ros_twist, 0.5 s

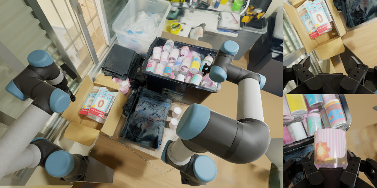R 522 -465 542, 12 -8 -99, -58 -82 0, 65. L 327 352 620, 1 2 -100, -66 -75 -2, 85. Camera -81 -48 1362, 50 1 -87, 3 -100 0

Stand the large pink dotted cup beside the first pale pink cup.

right_twist: {linear: {x: -0.143, y: -0.052, z: -0.331}, angular: {x: 0.81, y: 0.45, z: -0.66}}
right_gripper: {position: 0.025}
left_twist: {linear: {x: 0.000, y: 0.000, z: 0.000}, angular: {x: 0.00, y: 0.00, z: 0.00}}
left_gripper: {position: 0.085}
